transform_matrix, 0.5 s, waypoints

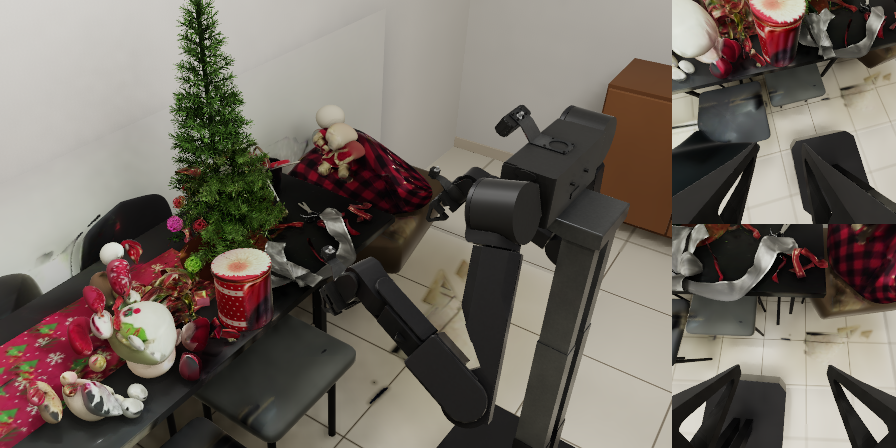R 514 -266 938, 58 5 -82, 8 -100 0, 99. L 416 349 1045, 56 -12 -82, -22 -98 -1, 50. Base. Camera -324 1271 2069, 52 -64 -56, -78 -62 0
right matrix: 0.814 0.075 0.576 0.514 0.060 -0.997 0.046 -0.266 0.578 -0.003 -0.816 0.938; gripper: 0.099
left matrix: 0.801 -0.221 0.557 0.416 -0.186 -0.975 -0.120 0.349 0.569 -0.007 -0.822 1.045; gripper: 0.050
base: 0.000 0.000 0.000

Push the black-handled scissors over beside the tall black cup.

right matrix: 0.813 0.075 0.577 0.514 0.059 -0.997 0.046 -0.266 0.579 -0.003 -0.815 0.938
left matrix: 0.801 -0.222 0.556 0.416 -0.187 -0.975 -0.120 0.349 0.569 -0.008 -0.822 1.044
base: 0.024 0.005 0.000
